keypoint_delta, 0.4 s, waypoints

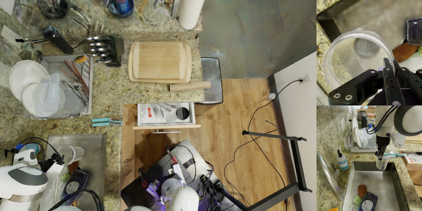R -496 786 -128, 4 100 3, -45 4 -89, 7. Camera 1123, 0 98 22, 100 0 0

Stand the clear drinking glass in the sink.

R492631489497499498501499511
